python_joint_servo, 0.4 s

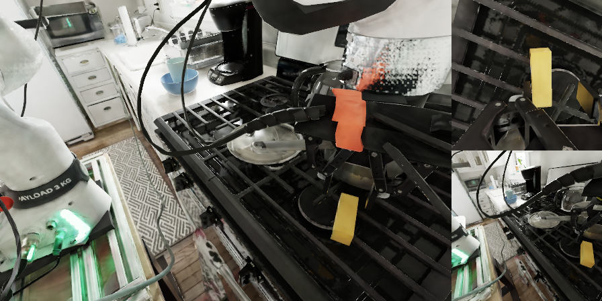R joints -31 11 -12 -128 2 139 -67, 394 -372 113, -2 -2 -100, -40 92 -1, 55. Camera 147 -471 385, 37 69 -62, 83 -55 -11
arm.servo_j([-0.541, 0.192, -0.208, -2.236, 0.036, 2.432, -1.172])
arm.gripper.move(0.055)

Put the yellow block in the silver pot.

arm.servo_j([-0.563, 0.243, -0.189, -2.214, 0.087, 2.463, -1.283])
